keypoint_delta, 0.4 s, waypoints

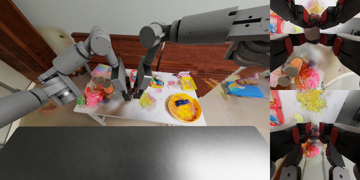R 4 586 373, -21 98 -1, 1 -1 -100, 23. L -44 597 372, 21 98 0, 0 0 -100, 26. Base. Head 0 55. Camera 738, 0 82 57, 100 0 0

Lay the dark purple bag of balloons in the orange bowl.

R502500501502501544502500456 L500500500500500510500500490 B500500500 E500499
